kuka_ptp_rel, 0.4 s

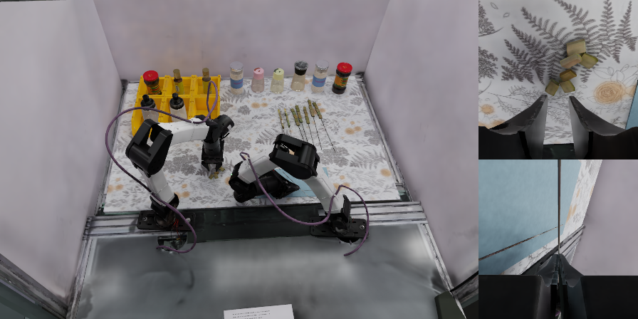R joints 75 125 71 -88 44 61, 138 -154 46, 53 -73 -43, 27 -34 90, 1. L joints -37 86 53 -46 -9 -35, 211 154 47, 25 2 -97, -1 -100 -2, 24. Camera -593 17 1155, 61 3 -79, 4 -100 0

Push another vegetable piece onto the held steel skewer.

R: GRIP(0.0)
L: PTP_REL {A1 0.98, A2 -2.57, A3 -4.30, A4 2.06, A5 7.02, A6 30.39}
L: GRIP(24.7)
